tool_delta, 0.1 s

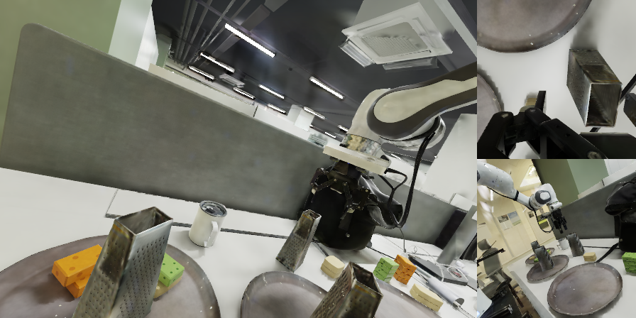R 325 128 517, 0 100 2, -78 -1 62, 83. Camera 346, 6 16 99, 93 -36 0

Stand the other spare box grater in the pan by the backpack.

R486520507502501501499
